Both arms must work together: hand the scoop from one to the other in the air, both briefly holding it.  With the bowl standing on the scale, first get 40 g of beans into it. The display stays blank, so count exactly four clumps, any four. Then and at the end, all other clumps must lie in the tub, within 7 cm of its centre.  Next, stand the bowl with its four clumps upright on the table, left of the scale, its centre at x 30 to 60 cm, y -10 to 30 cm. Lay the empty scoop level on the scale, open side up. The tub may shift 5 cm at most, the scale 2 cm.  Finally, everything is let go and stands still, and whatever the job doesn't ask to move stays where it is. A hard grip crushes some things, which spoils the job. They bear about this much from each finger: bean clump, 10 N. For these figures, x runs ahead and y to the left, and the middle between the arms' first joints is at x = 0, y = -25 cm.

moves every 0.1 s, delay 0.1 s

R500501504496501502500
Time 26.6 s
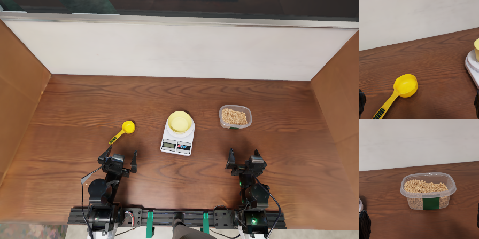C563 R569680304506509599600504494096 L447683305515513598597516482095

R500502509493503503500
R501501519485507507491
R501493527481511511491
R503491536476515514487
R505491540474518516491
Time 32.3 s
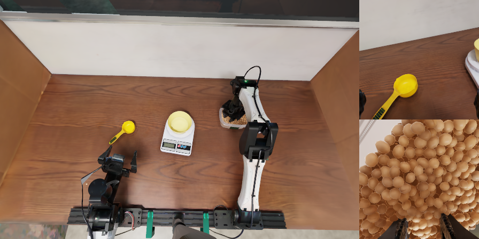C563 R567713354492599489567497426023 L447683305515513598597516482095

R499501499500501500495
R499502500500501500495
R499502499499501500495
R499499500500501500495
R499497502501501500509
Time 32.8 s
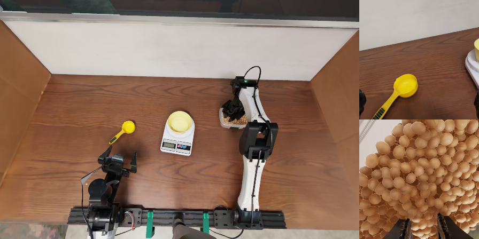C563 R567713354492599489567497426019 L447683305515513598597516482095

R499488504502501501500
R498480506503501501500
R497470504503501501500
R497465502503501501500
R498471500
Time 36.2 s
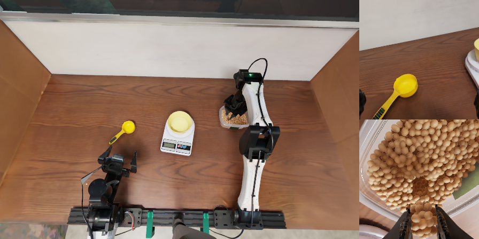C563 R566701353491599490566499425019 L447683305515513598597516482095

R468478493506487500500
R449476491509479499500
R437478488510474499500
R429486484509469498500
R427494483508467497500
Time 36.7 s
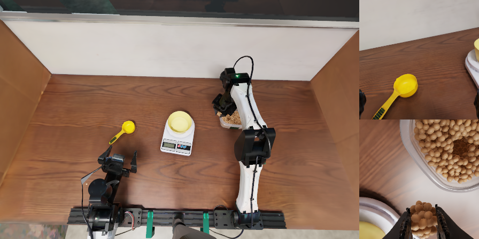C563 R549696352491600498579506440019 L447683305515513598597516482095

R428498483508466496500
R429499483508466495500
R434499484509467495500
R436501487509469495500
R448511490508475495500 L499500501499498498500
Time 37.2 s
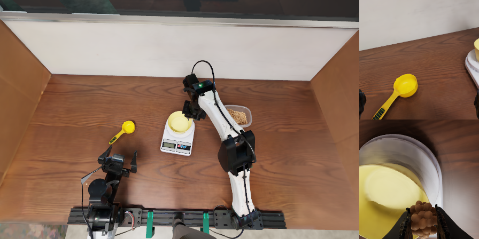C563 R515696346491599505597510480019 L447683305515513598597516482095

R458520494506480496500 L498501502498495496500
R475533497503488495500 L495502506495489491500
R488544496499493494500 L491501509493482487500
R499545495497496493500 L485501511491474483493
R502538494496498493500 L479494512491467480493
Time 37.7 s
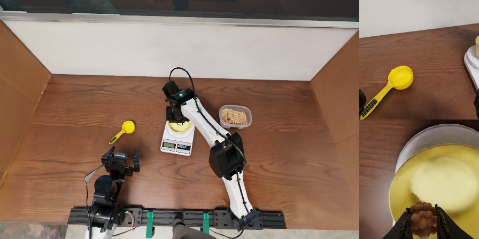C563 R499700345488598514599512500019 L449687306511522597599508487093

R503524495497498494514 L474486514493463478493
R502514496498498495510 L473484514495461476500
R503501497498498495500 L475484515496461475495
R504488497498498495500 L478485514496462475500
R512476502500498496500 L482486515497463475495
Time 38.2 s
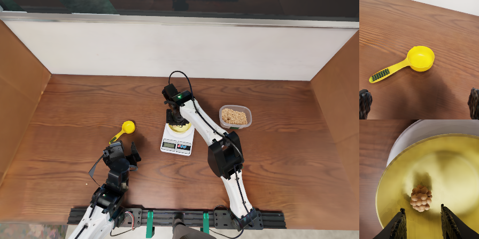C563 R500702343491599510600509500030 L443690311480544587595488528083

R521471507501498498500 L485485516499464475500
R542478509500498497500 L488486518500465474494
R560481514500499498500 L489487518500465474500
R574486513499499499500 L488488519500464475494
R579490507497499499500 L490489520500465475500
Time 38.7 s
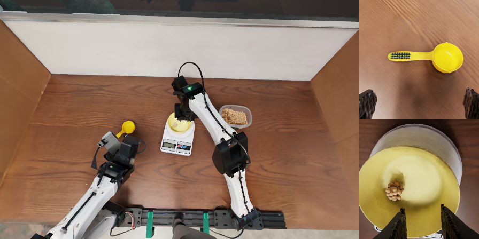C563 R513695346494599508600507498030 L437692315459566563570477568075

R578495503496498499500 L492492521499466474495
R576500502494497500500 L494494521499467474500
R576502501494496500500 L495496521498467474495
R576502502494496501500 L497497521497467475500
R573505502494496501500 L497498521496468475494
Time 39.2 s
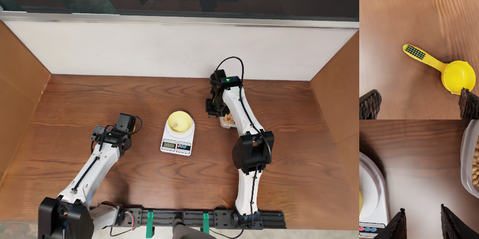C563 R547694349495600502599506491030 L432692319457584534527476593067

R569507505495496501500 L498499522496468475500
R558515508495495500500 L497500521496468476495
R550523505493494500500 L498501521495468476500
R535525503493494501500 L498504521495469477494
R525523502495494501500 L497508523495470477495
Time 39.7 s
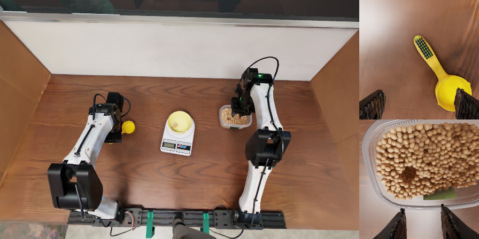C563 R574695351494600497599506489030 L429694325473596506481489598058

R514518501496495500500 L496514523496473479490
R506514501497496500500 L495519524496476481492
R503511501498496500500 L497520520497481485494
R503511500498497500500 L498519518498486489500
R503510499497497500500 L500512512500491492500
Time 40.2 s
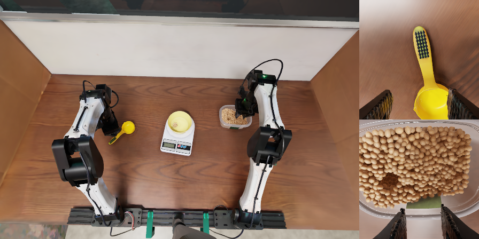C563 R578698351493600495599506491030 L426702332495599491452506587046

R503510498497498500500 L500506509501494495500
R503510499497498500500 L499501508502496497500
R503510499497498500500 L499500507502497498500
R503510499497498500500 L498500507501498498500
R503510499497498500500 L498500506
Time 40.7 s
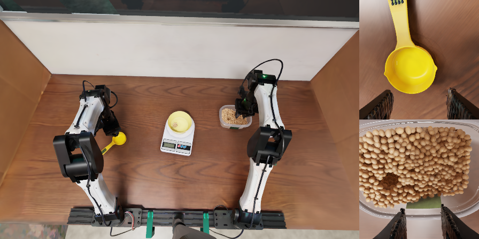C563 R578698351493600495599506492030 L426704332499599489448509585046

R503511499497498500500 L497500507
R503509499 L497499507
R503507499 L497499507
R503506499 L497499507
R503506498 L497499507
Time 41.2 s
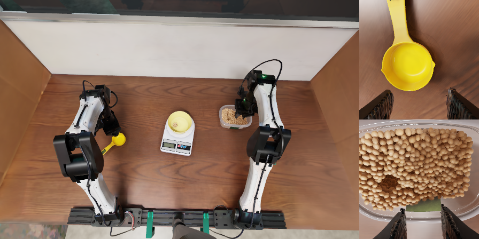C563 R578699352493600494600506493030 L426704333500599489448509585046

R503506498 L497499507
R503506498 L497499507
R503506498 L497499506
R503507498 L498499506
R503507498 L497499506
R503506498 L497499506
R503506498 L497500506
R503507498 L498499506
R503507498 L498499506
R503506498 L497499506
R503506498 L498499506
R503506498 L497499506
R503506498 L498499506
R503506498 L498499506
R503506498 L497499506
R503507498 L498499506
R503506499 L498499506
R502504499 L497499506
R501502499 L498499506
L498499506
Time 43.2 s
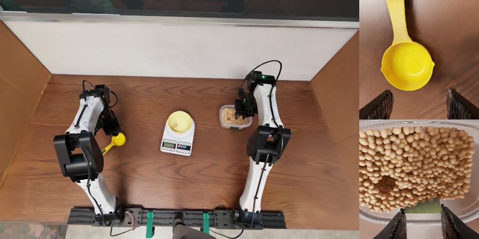C563 R578700351493600493600506493030 L426704333500599489448509585046

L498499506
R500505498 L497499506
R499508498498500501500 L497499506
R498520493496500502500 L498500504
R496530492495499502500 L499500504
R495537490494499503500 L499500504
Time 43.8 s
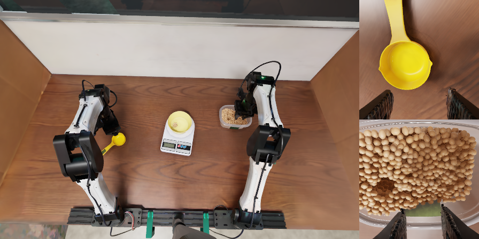C563 R578703351493599492600506493030 L426704333500599490447509585046

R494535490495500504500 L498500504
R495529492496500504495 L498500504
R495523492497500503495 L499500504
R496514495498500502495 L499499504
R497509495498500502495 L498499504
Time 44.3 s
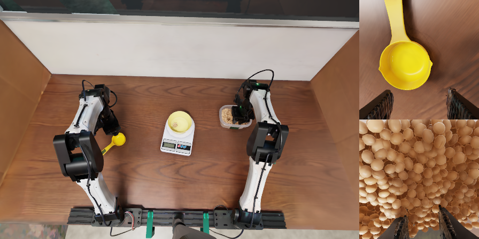C563 R577713349491599488599508493025 L426704333500599490447509585046

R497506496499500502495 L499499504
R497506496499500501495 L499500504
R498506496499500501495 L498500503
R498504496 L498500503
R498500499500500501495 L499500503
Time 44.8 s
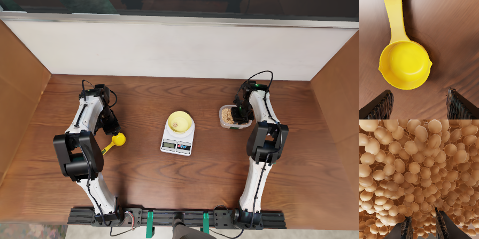C563 R577714349491599488599508493018 L426704333500599490447509585046

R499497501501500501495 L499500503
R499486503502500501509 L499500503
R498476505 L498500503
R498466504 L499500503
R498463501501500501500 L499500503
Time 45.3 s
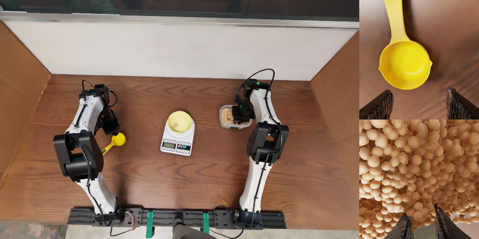C563 R577710349491599488599508493018 L426704333500599490447509585046

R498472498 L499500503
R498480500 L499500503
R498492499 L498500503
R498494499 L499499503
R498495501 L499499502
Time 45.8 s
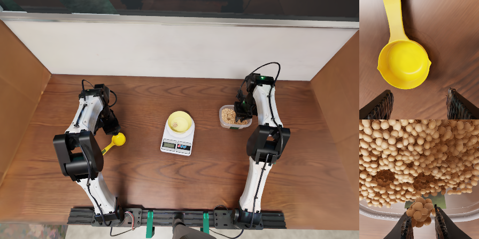C563 R577702348491599487599508493018 L426704334501599490447509584046

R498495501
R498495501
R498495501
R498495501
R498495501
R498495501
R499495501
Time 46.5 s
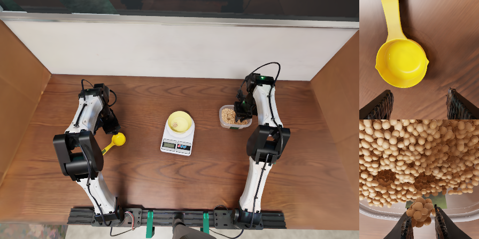C563 R577702348490599488599509493018 L426704334501600491447508584046

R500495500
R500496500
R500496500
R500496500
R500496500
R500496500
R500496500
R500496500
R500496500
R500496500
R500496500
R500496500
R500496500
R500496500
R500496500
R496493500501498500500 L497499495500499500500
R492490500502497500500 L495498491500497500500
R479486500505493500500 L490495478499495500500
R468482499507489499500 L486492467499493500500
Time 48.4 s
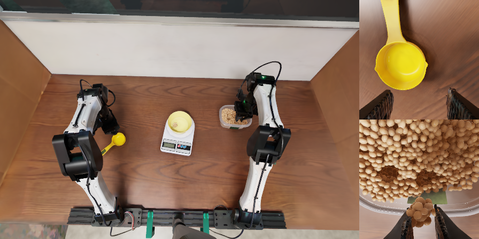C563 R577699348490599489599509494018 L424704333501599490445509583046

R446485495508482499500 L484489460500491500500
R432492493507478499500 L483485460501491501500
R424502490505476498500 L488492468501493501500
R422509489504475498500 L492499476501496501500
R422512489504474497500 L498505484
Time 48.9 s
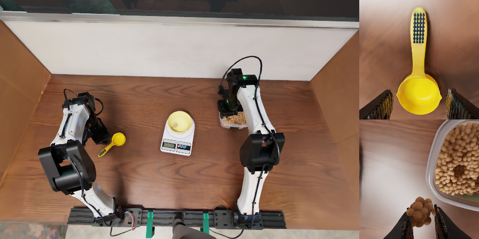C563 R553692348492600501598508521018 L417702321503599488436512576046

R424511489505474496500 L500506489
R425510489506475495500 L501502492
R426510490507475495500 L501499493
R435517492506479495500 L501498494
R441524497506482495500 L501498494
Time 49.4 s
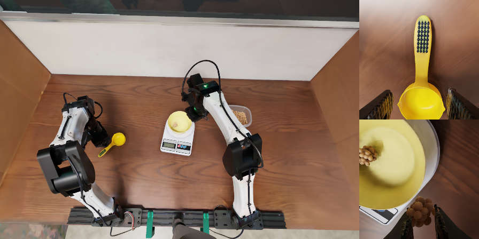C563 R518692344490599508584504555018 L416704319504599487435512575046

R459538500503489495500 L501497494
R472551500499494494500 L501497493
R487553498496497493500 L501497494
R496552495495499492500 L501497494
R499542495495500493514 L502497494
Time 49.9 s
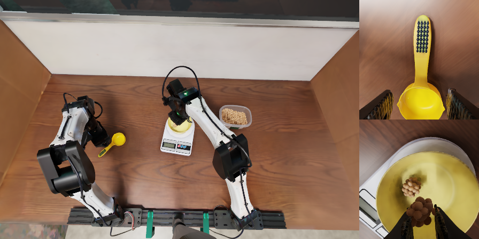C563 R503697345488598515575499566018 L416705319504599487435512575046

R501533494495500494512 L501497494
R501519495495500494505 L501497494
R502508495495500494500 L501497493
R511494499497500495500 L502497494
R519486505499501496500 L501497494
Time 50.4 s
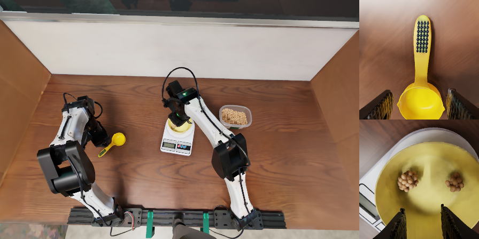C563 R504696343490599512575500566030 L416705319504599487435512575046

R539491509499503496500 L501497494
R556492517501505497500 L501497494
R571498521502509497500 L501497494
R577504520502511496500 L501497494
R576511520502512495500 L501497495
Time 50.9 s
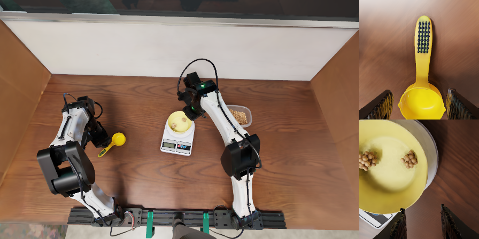C563 R522690348493599513580498559030 L416704318503599487435512575046

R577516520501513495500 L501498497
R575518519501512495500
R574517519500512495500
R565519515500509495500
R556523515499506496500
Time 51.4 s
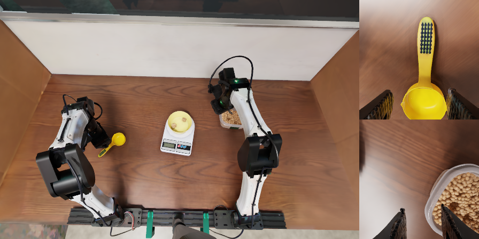C563 R554692357498598518591494542030 L417704317503599488435511575046

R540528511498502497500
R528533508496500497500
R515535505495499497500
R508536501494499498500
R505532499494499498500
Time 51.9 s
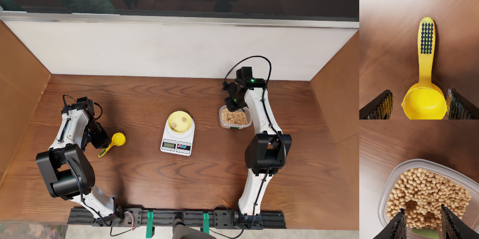C563 R568692361500597523592491538030 L417704317503599488435511575046

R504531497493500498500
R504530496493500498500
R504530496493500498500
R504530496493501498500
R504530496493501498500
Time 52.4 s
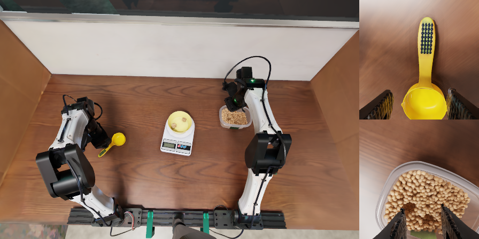C563 R568693362500597524592490539030 L417704317503599488435511575046

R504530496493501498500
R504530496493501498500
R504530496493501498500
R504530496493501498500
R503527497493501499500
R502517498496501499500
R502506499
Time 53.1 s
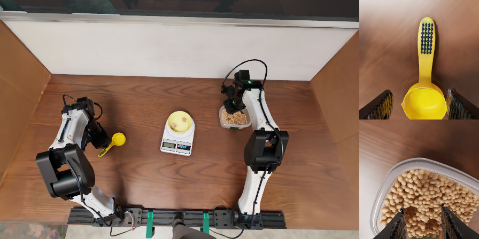C563 R568700361501598518592492540030 L417704317503599488435511575046

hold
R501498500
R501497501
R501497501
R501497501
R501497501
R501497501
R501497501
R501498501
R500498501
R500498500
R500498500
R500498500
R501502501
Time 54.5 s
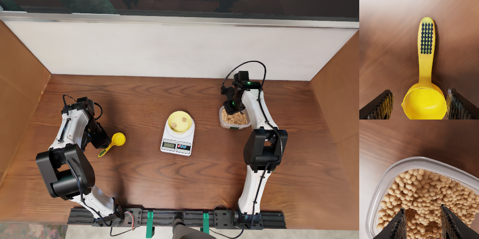C563 R569701361501599517592492539030 L417704317503599488435511575046

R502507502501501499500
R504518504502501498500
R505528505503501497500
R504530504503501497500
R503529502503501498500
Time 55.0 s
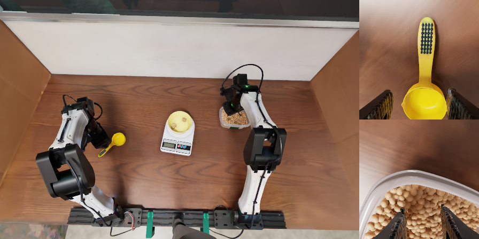C563 R570707364503597523592488538030 L417704317503599488435511575046

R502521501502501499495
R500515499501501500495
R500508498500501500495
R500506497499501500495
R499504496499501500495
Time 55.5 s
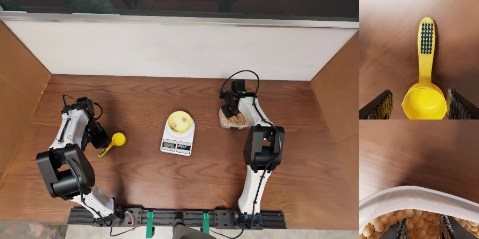C563 R570714365505596527591485538023 L417704317503599488435511575046

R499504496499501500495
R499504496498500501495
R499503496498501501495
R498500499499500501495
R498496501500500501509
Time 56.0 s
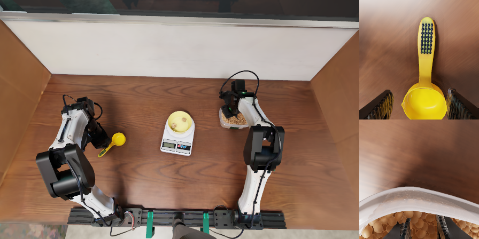C563 R570714365505596527591485537019 L417704317503599488435511575046

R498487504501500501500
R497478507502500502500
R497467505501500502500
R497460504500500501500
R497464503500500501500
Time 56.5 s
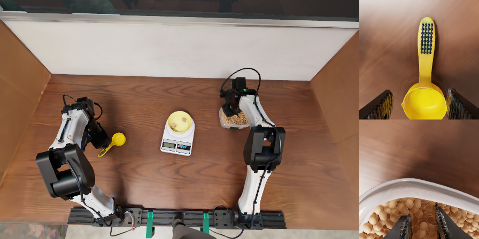C563 R570709364505597524591486538019 L417704317503599488435511575046

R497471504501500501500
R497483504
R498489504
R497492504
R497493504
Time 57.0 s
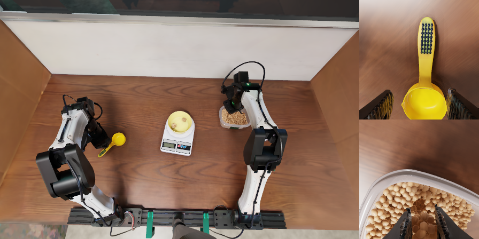C563 R570702364505597523592487538019 L417704317503599488435511575046

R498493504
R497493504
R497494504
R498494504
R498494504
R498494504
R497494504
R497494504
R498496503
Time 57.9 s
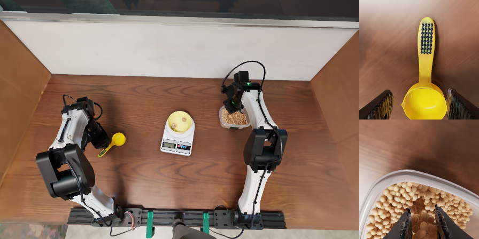C563 R570702364505597523591487538019 L417704317503599488435511575046

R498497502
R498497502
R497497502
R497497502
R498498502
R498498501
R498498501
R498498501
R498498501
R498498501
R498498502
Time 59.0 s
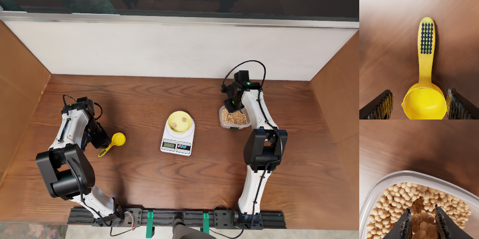C563 R570701365505597523591486538019 L417704317503599488435511575046

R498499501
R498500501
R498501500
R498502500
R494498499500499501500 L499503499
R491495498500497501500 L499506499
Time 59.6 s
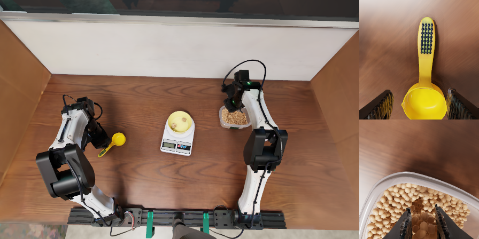C563 R570700365504597524592486538019 L417704317503599488435511575046

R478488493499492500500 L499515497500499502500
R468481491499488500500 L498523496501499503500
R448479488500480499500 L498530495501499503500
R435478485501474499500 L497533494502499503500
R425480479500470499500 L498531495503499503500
